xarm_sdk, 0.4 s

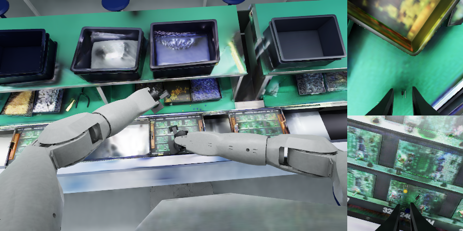R 357 20 18, 6 10 -99, 23 -97 -9, 12. L 613 124 22, 21 -1 -98, -84 -51 -18, 23. Base. Head -6 68. Camera 166 53 944, 38 -3 -92, -9 -100 0
right.set_servo_cartesian([357.4, 20.4, 18.5, -174.9, -4.6, 12.9])
right.set_gripper_position(117)
left.set_servo_cartesian([612.7, 123.7, 22.1, -169.6, -6.5, -59.8])
left.set_gripper_position(215)
base.move(0.0, 0.0, 0.0)
head.move(-5.6, 67.9)

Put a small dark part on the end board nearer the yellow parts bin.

right.set_servo_cartesian([359.1, 20.2, 18.6, -175.1, -5.0, 12.8])
right.set_gripper_position(259)
left.set_servo_cartesian([614.5, 124.2, 22.5, -169.1, -6.6, -60.0])
left.set_gripper_position(0)
